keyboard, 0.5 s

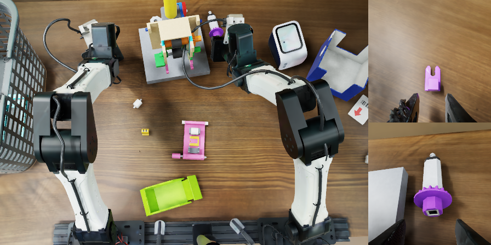R 111 849 525, -23 58 78, 97 18 16, 47. L -261 851 487, -34 71 62, 88 0 48, 24. Camera 903, 0 96 29, 100 0 0

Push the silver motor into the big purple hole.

R> a2 f11 w4 j3 L> a2 f12 w5
